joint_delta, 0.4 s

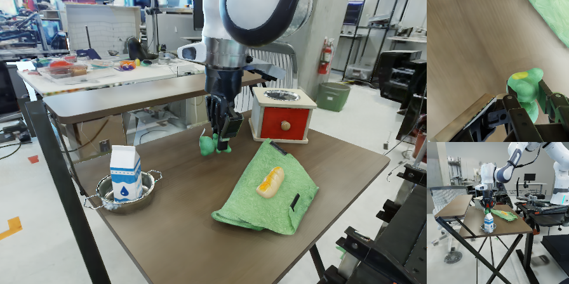R joints -5 46 15 -98 -20 142 -50, 657 105 54, 1 -2 -100, -95 30 -1, 28. Camera 280 442 312, 68 -57 -46, -62 -78 5

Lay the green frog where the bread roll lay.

R368367521315527549390472
